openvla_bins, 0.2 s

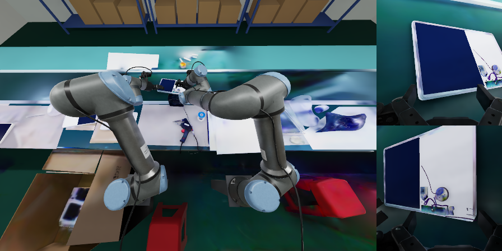R -64 -302 955, -48 12 87, 83 37 41, 88. L -245 -322 974, 51 -13 85, 86 12 -50, 88. Camera 771, -1 -42 -91

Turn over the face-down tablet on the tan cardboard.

131 127 124 128 128 128 255 125 126 125 128 128 128 255
